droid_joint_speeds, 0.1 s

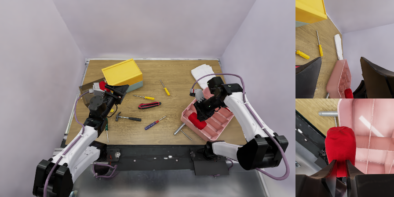R joints 5 72 62 -77 -23 -33, 165 -241 150, 0 39 -92, 62 -72 -30, 14. L joints -17 50 21 26 5 -72, 309 167 228, 93 -36 -7, -5 -31 95, 72. Camera -111 44 854, 50 -1 -87, -1 -100 0

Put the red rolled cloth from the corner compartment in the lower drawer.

[0.16, 0.48, 0.37, 0.12, -0.40, 0.29, 1.00, -0.64, 0.47, -0.17, 0.79, -0.52, -0.16, 0.16]
